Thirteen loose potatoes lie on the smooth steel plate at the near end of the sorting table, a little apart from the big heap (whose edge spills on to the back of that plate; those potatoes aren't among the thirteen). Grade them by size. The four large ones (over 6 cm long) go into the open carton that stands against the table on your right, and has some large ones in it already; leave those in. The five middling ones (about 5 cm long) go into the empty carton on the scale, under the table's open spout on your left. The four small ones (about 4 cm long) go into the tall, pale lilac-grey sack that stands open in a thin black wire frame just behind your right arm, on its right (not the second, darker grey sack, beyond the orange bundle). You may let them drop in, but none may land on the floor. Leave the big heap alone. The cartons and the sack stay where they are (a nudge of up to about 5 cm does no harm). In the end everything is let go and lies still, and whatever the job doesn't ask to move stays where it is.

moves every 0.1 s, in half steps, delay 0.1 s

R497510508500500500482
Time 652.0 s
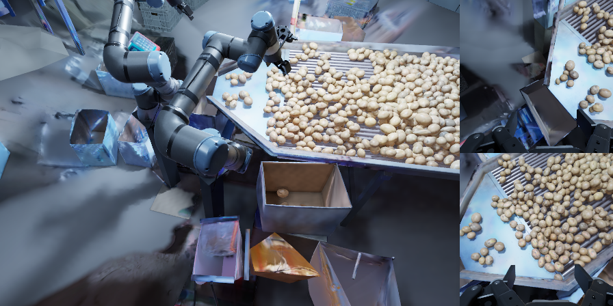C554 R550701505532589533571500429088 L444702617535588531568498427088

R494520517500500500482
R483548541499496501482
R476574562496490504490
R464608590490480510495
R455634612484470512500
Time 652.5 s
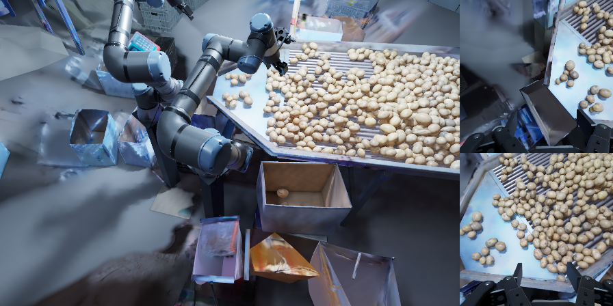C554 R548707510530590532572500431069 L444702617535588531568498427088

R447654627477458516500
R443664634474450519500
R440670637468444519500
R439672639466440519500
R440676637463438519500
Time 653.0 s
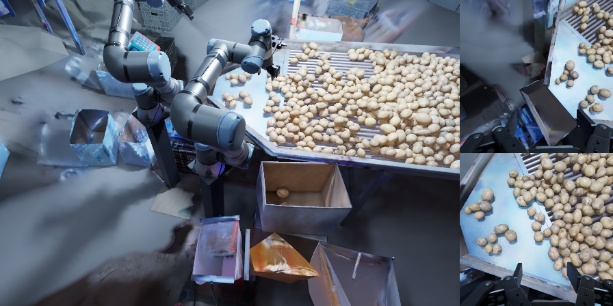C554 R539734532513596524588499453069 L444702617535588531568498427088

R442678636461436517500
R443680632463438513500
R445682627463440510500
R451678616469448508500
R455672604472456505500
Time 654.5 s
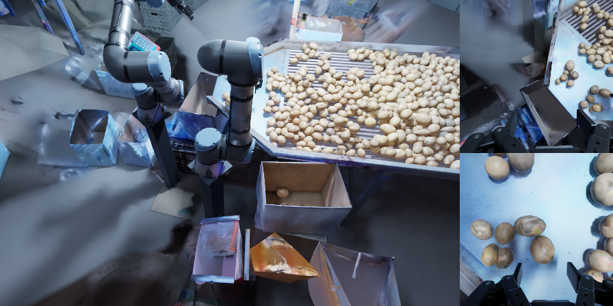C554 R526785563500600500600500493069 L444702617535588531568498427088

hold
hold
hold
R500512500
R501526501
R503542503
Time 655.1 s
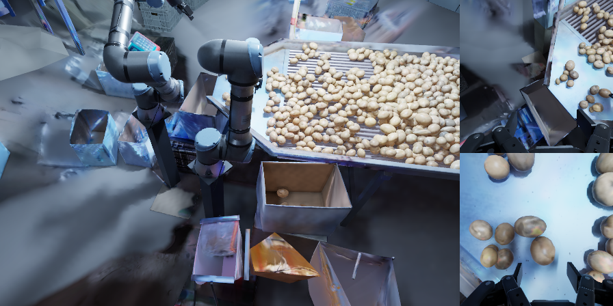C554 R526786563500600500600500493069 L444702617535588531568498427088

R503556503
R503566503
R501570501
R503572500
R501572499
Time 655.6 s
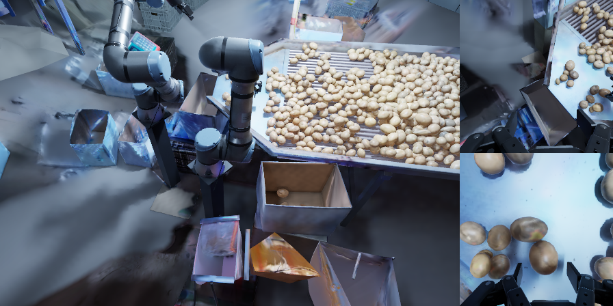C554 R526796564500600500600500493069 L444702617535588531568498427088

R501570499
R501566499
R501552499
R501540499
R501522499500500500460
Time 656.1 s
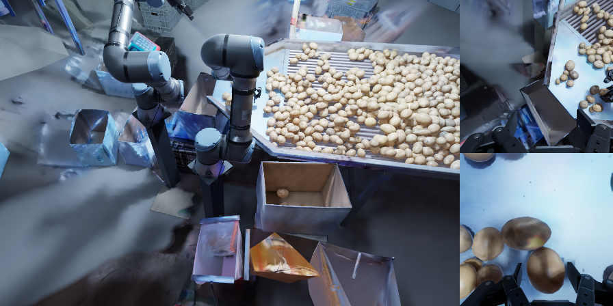C554 R526805564500600500600500493069 L444702617535588531568498427088

R503510500500500500460
R503502500500500500460
hold
R503498500500500500460
R503498500500500500460
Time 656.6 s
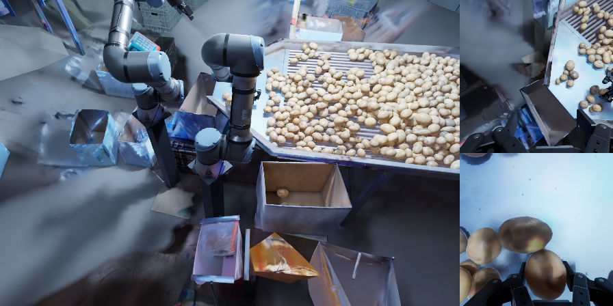C554 R526806564500600500600500493057 L444702617535588531568498427088

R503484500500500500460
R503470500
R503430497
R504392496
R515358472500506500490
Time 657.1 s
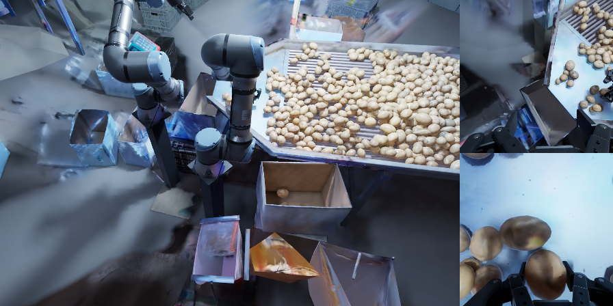C554 R526800563500600499600500493057 L444702617535588531568498427088

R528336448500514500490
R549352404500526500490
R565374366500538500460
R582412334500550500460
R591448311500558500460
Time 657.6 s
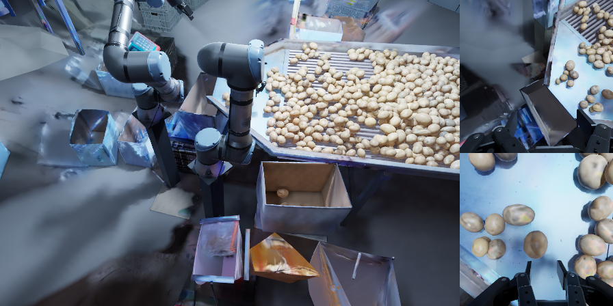C554 R533780551500600499598500482036 L444702617535588531568498427088

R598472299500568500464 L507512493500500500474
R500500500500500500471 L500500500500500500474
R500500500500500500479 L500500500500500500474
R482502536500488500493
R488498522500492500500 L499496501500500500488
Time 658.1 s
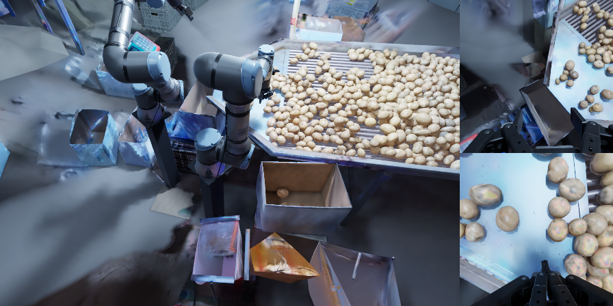C554 R539778539500600499595500468000 L444702617535588531568498427061

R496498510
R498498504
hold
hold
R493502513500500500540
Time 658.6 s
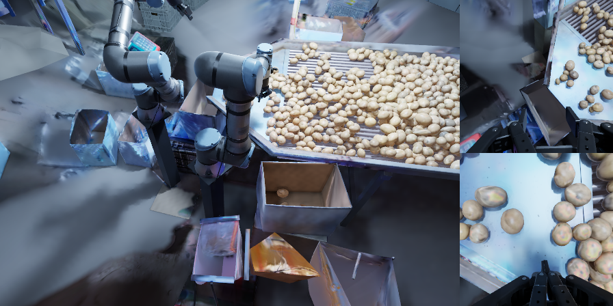C554 R538778540500600499595500469000 L444701617535588531568498427062

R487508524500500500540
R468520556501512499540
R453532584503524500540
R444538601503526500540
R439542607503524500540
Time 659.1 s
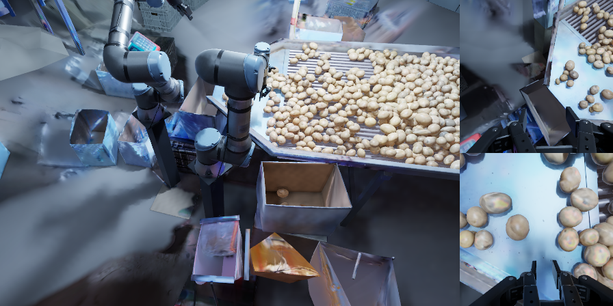C554 R534781548500600499593500463040 L444701617535588531568498427062

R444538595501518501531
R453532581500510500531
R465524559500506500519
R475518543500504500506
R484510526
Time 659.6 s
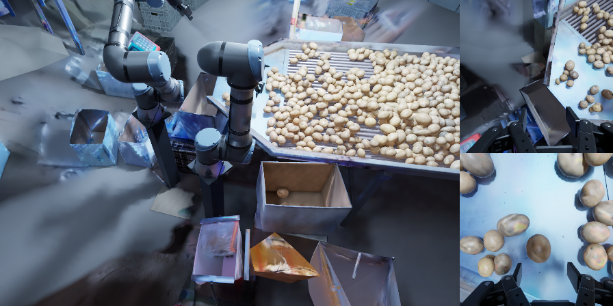C554 R527785559500600500591500458071 L444702617535588531568498427062

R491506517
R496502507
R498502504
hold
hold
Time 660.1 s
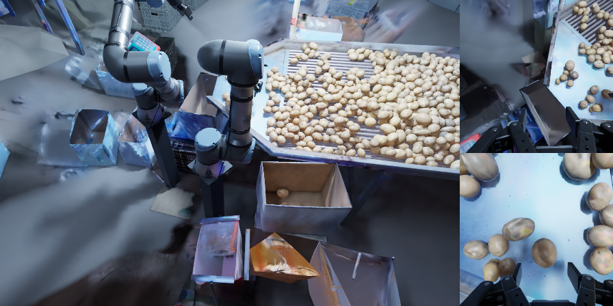C554 R526787561500600500590500457071 L444702617535588531568498427062

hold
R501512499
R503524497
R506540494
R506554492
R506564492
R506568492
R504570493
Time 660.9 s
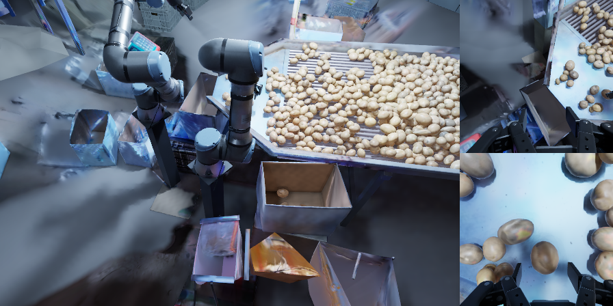C554 R527793561500600500590500457071 L444702617535588531568498427062

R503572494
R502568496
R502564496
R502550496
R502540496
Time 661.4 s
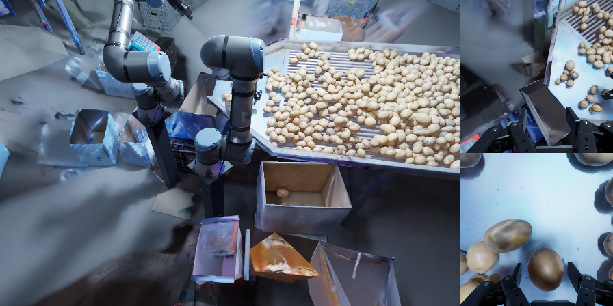C554 R527804561500600500590500457071 L444702617535588531568498427062

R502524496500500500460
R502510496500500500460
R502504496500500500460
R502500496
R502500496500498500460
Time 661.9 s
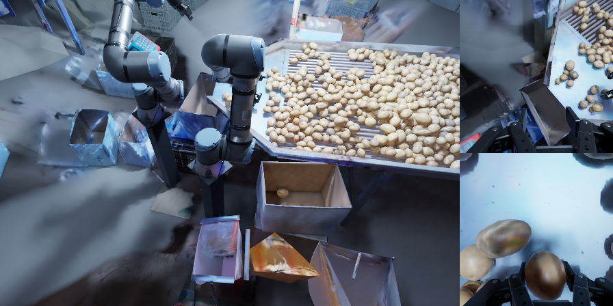C554 R527806561500600500590500457056 L444702617535588531568498427062

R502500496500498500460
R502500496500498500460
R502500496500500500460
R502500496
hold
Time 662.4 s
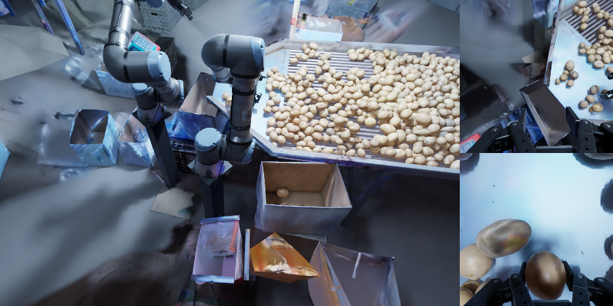C554 R527806561500600500591500458056 L444702617535588531568498427062

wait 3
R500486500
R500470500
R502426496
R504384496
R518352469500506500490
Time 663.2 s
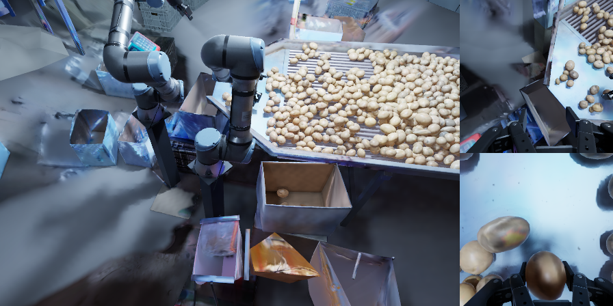C554 R527801560500600500590500457056 L444702617535588531568498427062

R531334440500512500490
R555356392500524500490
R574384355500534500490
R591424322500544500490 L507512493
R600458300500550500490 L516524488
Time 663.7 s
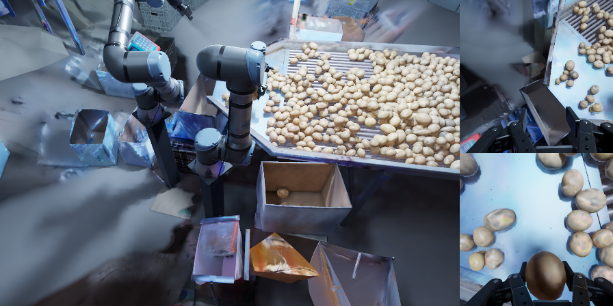C554 R535780546500600499585500447056 L444702617535588531568498427062

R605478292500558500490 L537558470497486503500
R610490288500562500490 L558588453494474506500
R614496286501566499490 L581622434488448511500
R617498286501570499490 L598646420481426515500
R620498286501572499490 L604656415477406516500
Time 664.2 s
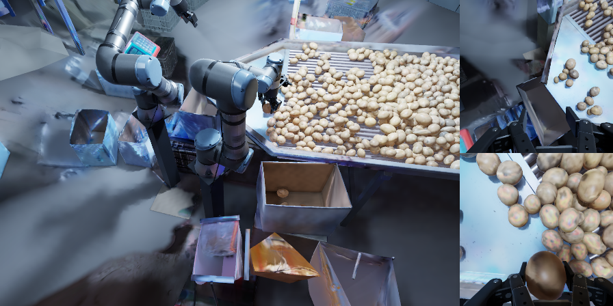C554 R552777514500600499564500424056 L452713611528591531578498437062

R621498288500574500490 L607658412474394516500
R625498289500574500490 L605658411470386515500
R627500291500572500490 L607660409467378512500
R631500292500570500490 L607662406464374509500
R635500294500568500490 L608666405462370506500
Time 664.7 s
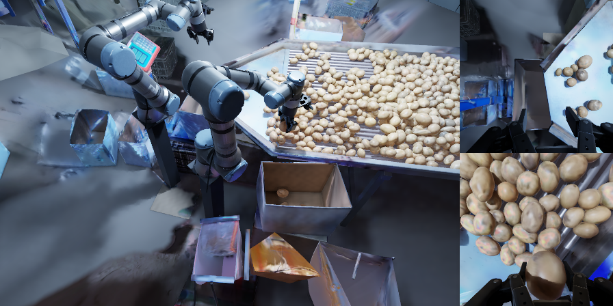C554 R573777479500600499527499404056 L468737598505597524599497489062

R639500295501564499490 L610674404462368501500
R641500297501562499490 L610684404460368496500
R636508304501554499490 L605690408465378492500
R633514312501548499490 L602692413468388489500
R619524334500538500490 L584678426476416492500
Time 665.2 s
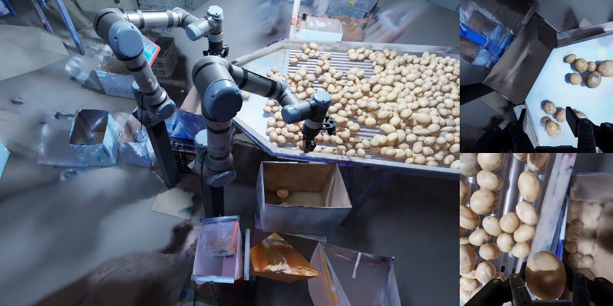C554 R591778451500600500499500400056 L483761586498600507588499547062

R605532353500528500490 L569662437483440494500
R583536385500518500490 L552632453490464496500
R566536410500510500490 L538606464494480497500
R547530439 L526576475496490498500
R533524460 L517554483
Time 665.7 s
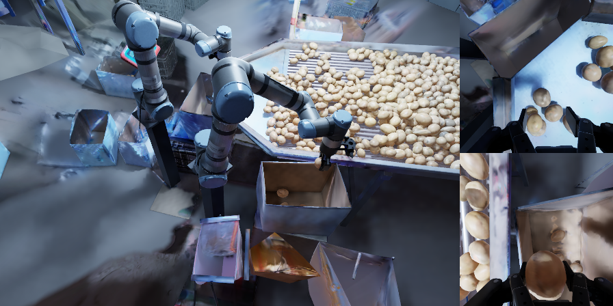C554 R604783432499600500487500401056 L492781578500600500574500567062

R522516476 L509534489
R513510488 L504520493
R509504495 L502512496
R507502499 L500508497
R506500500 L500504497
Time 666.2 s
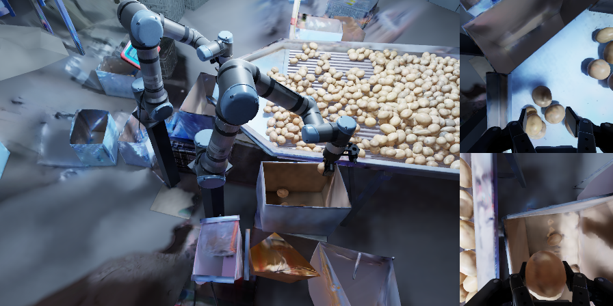C554 R606785429499600500486500401056 L493785577500600499573501568062

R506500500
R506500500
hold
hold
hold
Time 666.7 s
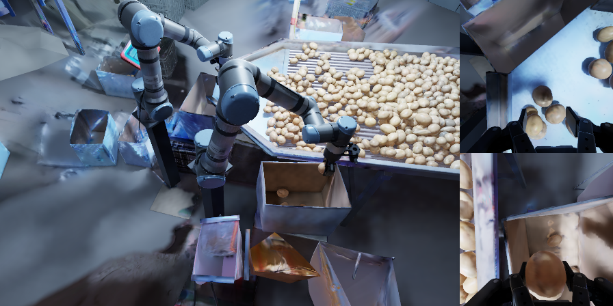C554 R607785429499600500487500401056 L493786577500600499573501568062

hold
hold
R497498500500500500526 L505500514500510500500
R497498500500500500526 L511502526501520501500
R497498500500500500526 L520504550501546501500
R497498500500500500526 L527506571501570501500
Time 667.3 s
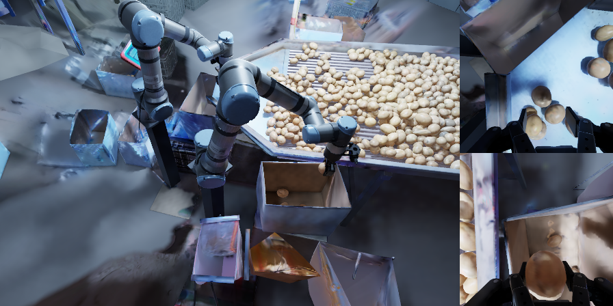C554 R607785429500600500487500401060 L494786578500600499577501564062

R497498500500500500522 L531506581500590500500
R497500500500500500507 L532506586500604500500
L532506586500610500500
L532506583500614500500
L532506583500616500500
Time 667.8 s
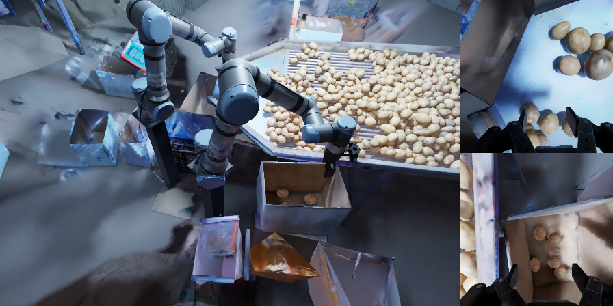C554 R607785429500600500487500401082 L499787590499600499598501519062

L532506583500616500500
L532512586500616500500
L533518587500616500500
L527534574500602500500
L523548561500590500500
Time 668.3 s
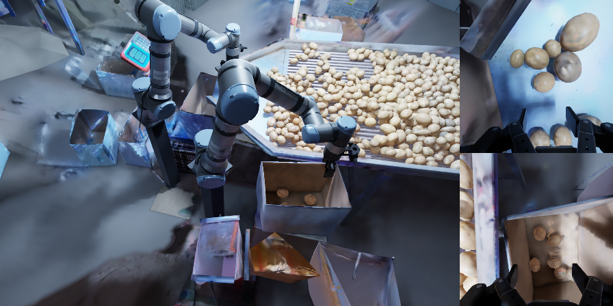C554 R607785429500600500487500401082 L504789604499600500589501455062

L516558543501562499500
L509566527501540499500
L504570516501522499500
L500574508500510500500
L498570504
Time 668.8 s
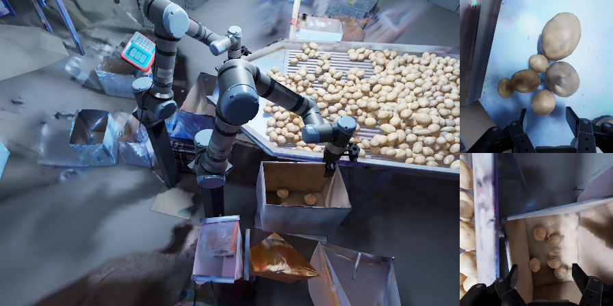C554 R607785429500600500487500401082 L505799608500600500577500437062

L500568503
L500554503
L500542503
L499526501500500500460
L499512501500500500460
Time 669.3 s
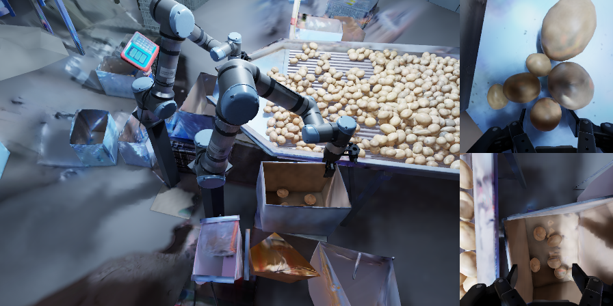C554 R607785429500600500487500401082 L505806608499600500577500436062

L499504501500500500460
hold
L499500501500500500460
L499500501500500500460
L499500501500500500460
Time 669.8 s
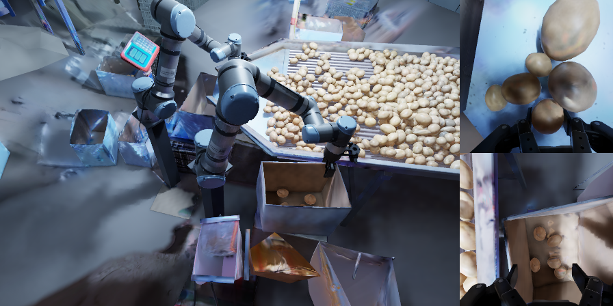C554 R607785429500600500487500401082 L505807608499600500577500436045

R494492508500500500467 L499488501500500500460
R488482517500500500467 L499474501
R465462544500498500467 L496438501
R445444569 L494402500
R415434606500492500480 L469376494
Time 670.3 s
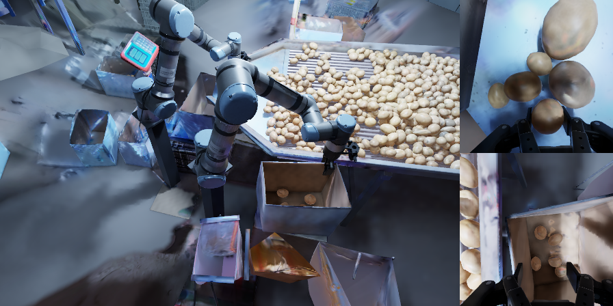C554 R604781434500600500487500401052 L505801608499600500577500436045

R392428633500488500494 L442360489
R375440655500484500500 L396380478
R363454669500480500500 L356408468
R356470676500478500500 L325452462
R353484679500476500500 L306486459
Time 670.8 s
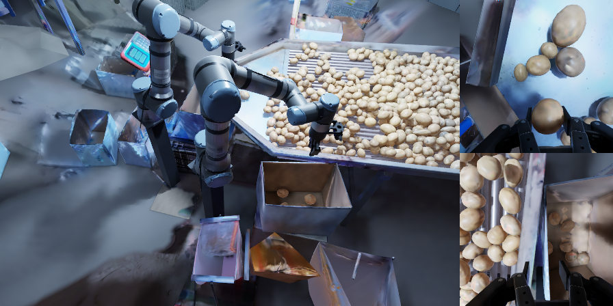C554 R588773455500600500494500400048 L491785605499600500577500436045

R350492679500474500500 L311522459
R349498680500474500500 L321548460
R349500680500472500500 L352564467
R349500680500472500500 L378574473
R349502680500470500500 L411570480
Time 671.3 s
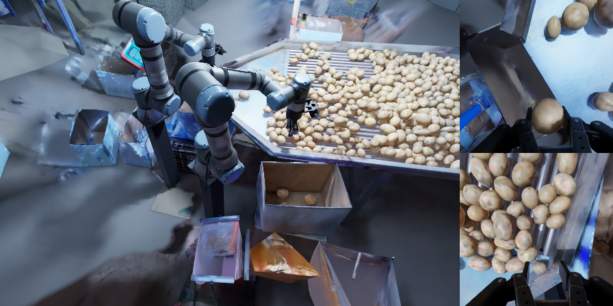C554 R564771485500600500510500400048 L463792599499600500577500436045

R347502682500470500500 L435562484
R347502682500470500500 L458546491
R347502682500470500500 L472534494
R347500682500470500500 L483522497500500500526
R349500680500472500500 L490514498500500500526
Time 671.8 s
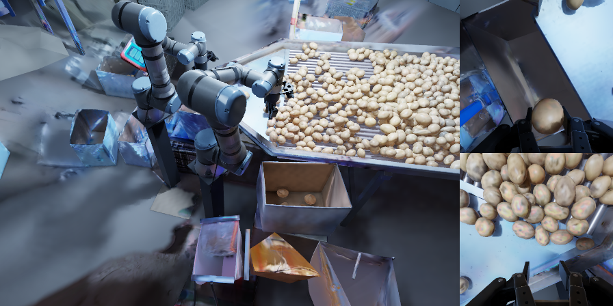C554 R543772511500600500524500403048 L457798598499600500577500436045

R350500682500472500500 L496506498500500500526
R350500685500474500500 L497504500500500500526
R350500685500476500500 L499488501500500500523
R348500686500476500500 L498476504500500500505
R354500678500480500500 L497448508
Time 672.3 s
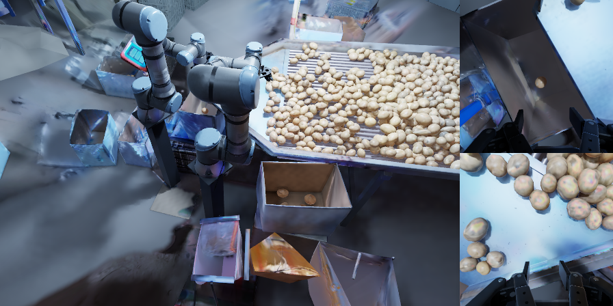C554 R521772538500600499537499407048 L456799598499600500577500436071

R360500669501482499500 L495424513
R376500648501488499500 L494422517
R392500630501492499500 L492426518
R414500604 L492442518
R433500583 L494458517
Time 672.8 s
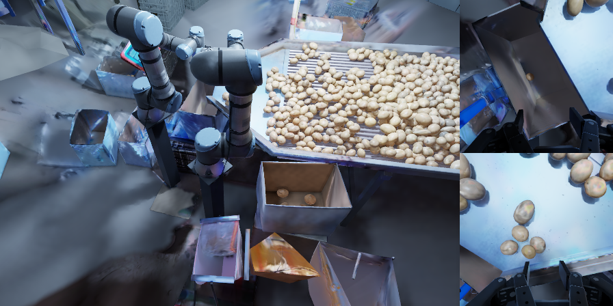C554 R503772561500600500544500410048 L455789600499600500577500436071

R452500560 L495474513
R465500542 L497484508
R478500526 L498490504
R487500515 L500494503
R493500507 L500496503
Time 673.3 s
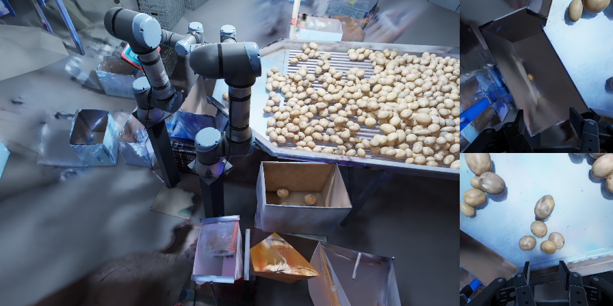C554 R497772569501600500544500410048 L454786601499600500577500436071

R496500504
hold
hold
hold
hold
